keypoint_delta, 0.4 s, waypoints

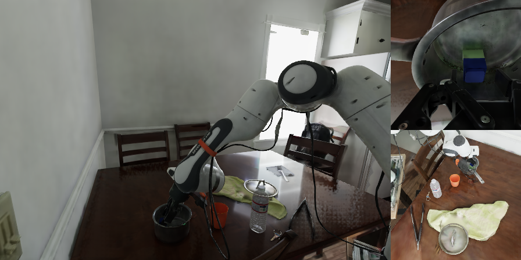R -111 521 670, -44 90 0, 3 1 -100, 55. Camera 572, 1 22 98, 100 -3 0

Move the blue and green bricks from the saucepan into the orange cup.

R497527495500498508504502499
